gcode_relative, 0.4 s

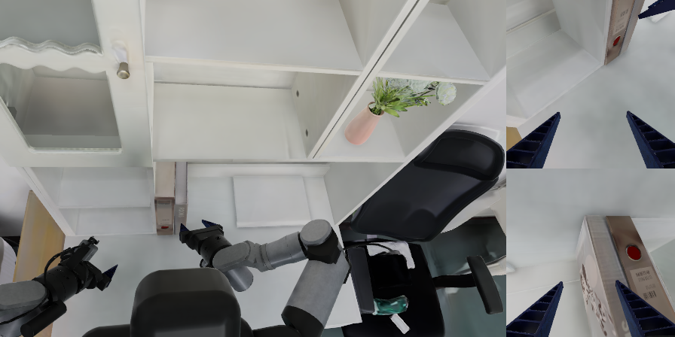R 432 -84 123, 66 29 -69, -22 96 19, 72. L 330 183 145, 59 -49 -64, -65 -76 -1, 89. Camera 3 3 1257, 48 -24 -84, -12 -97 21

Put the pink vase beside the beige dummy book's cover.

T1 G91 G1 X-11.4 Y-69.4 Z56.9 A7.7 B-1.9 C-1.0 S77.4
T2 G91 G1 X0.0 Y0.0 Z0.0 A0.0 B0.0 C0.0 S88.6
